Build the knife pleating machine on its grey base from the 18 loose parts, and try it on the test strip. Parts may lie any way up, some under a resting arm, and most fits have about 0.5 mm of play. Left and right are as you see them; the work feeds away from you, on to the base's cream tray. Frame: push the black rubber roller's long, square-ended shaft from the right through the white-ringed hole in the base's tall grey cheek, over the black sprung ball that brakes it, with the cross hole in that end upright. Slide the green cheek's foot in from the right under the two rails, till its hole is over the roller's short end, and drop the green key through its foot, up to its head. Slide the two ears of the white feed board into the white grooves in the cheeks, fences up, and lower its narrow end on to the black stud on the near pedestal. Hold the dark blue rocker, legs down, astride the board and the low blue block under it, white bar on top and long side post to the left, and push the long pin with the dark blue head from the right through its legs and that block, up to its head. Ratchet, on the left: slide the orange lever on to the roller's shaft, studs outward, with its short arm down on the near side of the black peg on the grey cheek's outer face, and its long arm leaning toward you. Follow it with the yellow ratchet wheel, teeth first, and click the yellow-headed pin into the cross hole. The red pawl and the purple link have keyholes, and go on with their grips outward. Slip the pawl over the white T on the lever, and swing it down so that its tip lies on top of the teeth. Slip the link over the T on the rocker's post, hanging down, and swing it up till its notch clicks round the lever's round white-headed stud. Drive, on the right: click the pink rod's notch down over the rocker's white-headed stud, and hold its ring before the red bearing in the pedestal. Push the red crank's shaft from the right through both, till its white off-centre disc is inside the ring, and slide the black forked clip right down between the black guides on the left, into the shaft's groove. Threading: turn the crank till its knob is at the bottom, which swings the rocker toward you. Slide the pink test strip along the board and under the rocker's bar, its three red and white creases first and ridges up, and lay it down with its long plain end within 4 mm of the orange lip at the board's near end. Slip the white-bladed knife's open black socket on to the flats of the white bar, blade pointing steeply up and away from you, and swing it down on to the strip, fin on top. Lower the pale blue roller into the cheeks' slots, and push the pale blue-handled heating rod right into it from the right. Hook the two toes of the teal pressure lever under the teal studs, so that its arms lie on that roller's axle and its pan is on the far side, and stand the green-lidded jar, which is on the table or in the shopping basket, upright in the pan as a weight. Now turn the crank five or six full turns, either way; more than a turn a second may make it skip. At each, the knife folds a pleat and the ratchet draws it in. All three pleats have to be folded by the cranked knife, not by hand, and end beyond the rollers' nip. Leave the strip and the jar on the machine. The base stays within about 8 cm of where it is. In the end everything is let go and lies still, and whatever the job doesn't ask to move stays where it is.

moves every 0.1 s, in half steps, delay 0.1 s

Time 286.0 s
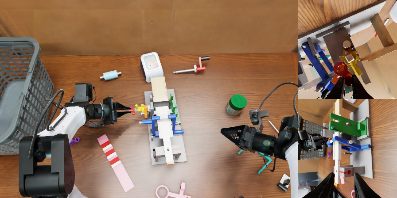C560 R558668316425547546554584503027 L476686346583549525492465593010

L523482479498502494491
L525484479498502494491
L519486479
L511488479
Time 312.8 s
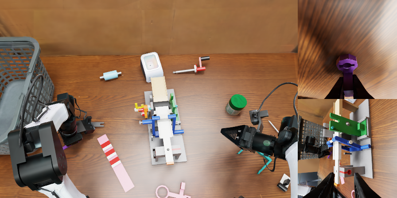C560 R558668316425547546554584503027 L413713320477595480557496418011

L495432516508500502490
L520432529515504487490
L546436534519510473490
L568440536520512459490
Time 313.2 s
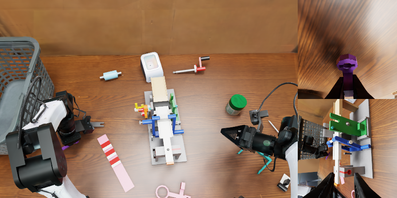C560 R558668316425547546554584503027 L414707320481596479556493418011

L582442536519516451490
L590438537521518447490
L594432537523520445490
L594428535525518445490
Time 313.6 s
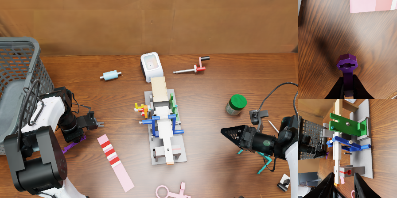C560 R558668316425547546554584503027 L425702321503598481549482415011

L596426535527518444490
L596426535529518442490
L598428535529518442490
L596434533531516442490
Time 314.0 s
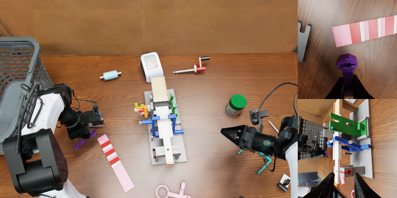C560 R558668316425547546554584503027 L436696324527595485538475411011

L596438531531516442490
L594442531531516440490
L594448529531514440490
L590456527531514440490
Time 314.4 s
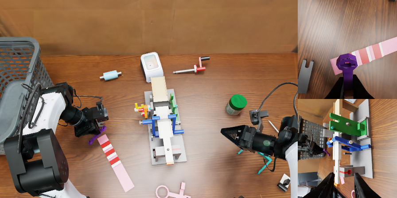C560 R558668316425547546554584503027 L448692327550586492527476407011

L589468523529512440490
L585480515527512438490
L583490512525510439490
L579494508525510437490
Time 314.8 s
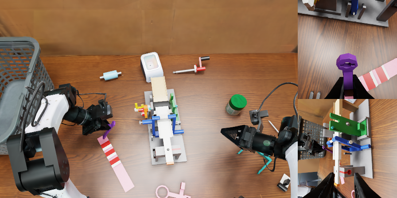C560 R558668316425547546554584503027 L458692331569572500518483403011

L576492504523508437490
L572488502525506437490
L568484500527504436490
L564476497525502441490
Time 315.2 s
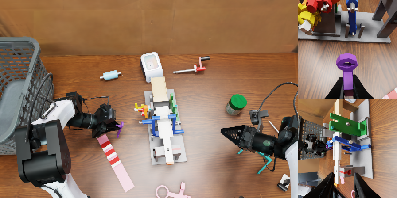C560 R558668316425547546554584503027 L467695332585552505512490401011

L560472495523502445490
L544468498516502459490
L536468498508500470490
L532470500509500479490
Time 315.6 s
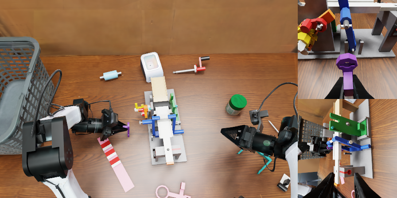C560 R558668316425547546554584503027 L473695332593536508510497401011

L532474498503500484490
L530470496499498486490
L522468497499498486490
L522464497497498486490
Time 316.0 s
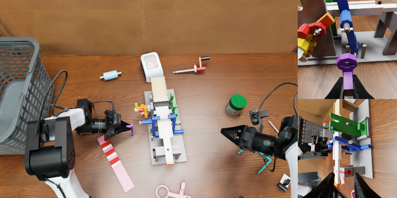C560 R558668316425547546554584503027 L476697332594534508510497400011

L524462499501500488490
L522462499501500490490
L522462497501500490490
L522462497503500490490
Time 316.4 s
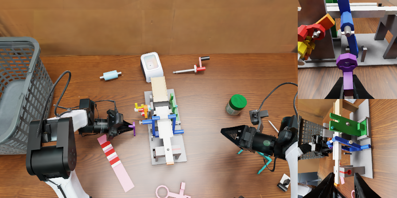C560 R558668316425547546554584503027 L478697332594533508510497401011

L520462495503500490490
L514462495501500490490
L510462495503500490490
L510462497505502490490
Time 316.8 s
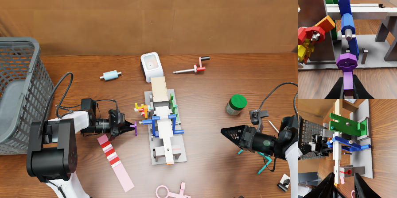C560 R558668316425547546554584503027 L479697332594533509511495401011

L510464495505502490490
L510462497507502490490
L508468498506502492490
L506480496502502494490
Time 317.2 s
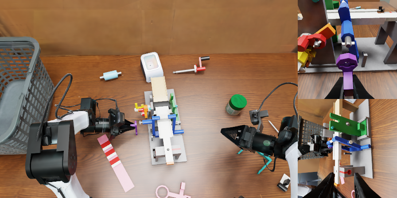C560 R558668316425547546554584503027 L480693332595531509510498401011

L504492498
hold
hold
hold
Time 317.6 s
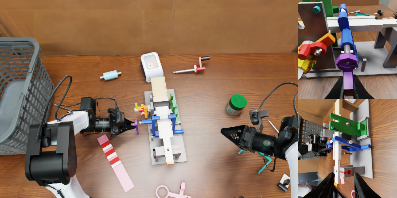C560 R558668316425547546554584503027 L481692332595529509510498400011

hold
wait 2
L504500502
L510500501498502500490
L510500499
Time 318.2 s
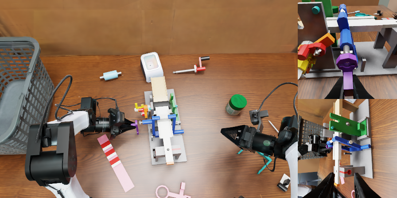C560 R558668316425547546554584503027 L481692332595529508509497400011

L512500501
L514500505
L512502501
L506502498492500500490
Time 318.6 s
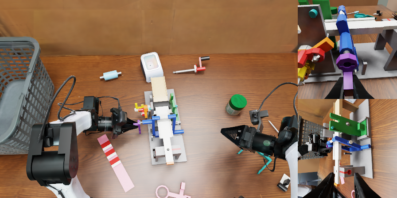C560 R558668316425547546554584503027 L484692332596529507508499400011

L500504498494500500490
hold
L498502504
L498502504
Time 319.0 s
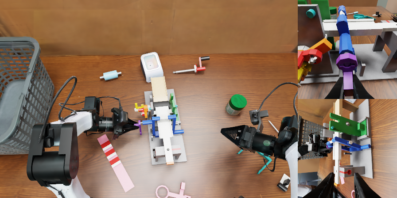C560 R558668316425547546554584503027 L484692332596529507508496400011

L498502504
L498502504
L500502504
L498502506
L498502504
L500502504
L500504502
L500504502
L500504500
L500504500
L500504500
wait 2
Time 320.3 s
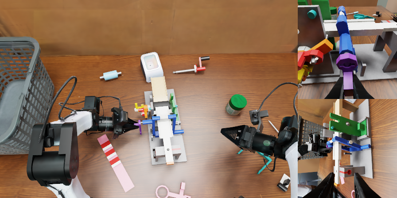C560 R558668316425547546554584503027 L484692332596529506508497400011

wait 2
L502502500
L504502500
L504502502
L506502500498498500490
L508502500
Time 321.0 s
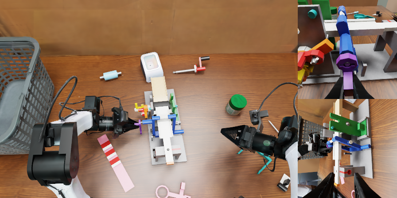C560 R558668316425547546554584503027 L484692333596529507508498400011

L508502496
L506502496496496500490
L504502496496494502490
L502502496494494502490
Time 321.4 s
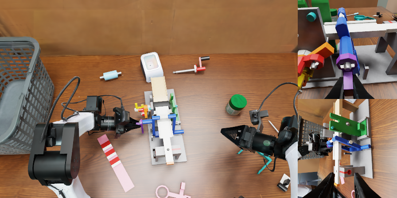C560 R558668316425547546554584503027 L486692333596526507508499400011

L502502496494494506490
L502502496496496506490
L502502496496496506490
L500502498498498508490
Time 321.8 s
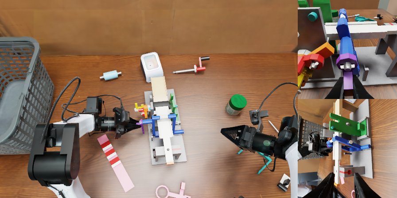C560 R558668316425547546554584503027 L486692333596525508509497400010

L500502498500498508490
L498502500511498509490
L496500504521496511490
L496500504527496511490
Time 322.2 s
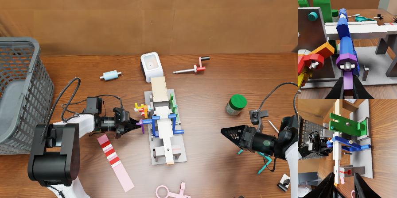C560 R558668316425547546554584503027 L486692333596526509509501400010

L496502502525498511490
L498500502523498509490
L498500502525498509490
L498500502526498509490
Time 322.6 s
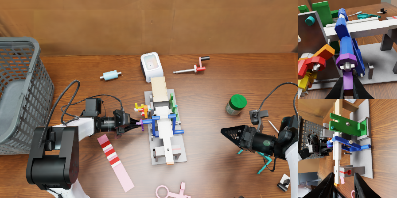C560 R558668316425547546554584503027 L486692334596526513509513401010

L498500502526498509490
L498500502526498509490
L498500502526498509490
L498500502526498509490
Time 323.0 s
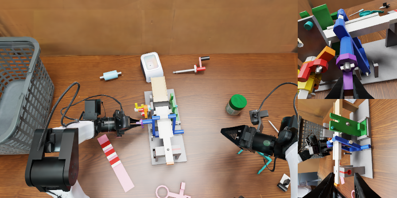C560 R558668316425547546554584503027 L486692335595526516509526404011

L498500502526496509490
L498500502526496509490
L498498502525496509490
L498498500523496509490
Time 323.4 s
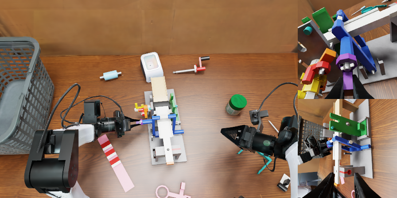C560 R558668316425547546554584503027 L486691335595524520509538408011

L498498502525496509490
L498498502526498509490
L498498500526498507490
L498498500526498507490
